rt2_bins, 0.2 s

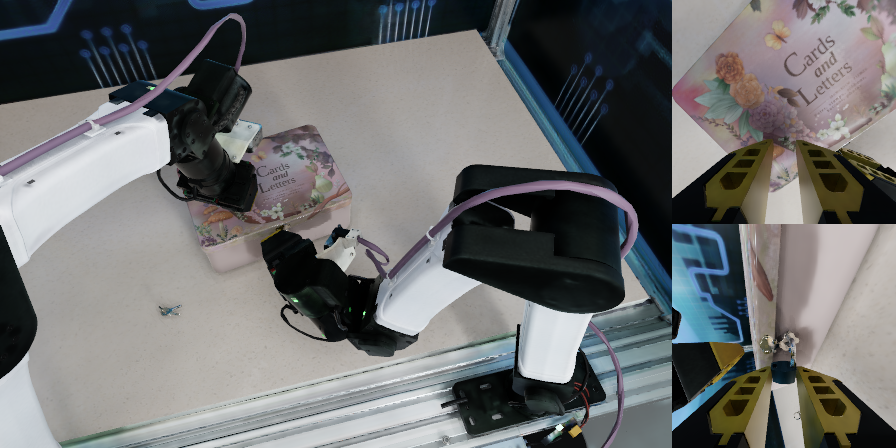R 276 -2 67, 86 35 -37, -32 -19 -93, 23. L 347 43 114, 24 -13 -96, -50 -87 0, 22. Camera -103 -8 702, 53 -13 -84, -23 -97 0

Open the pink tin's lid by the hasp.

0 128 128 128 128 128 128 255 128 128 125 128 128 128 195
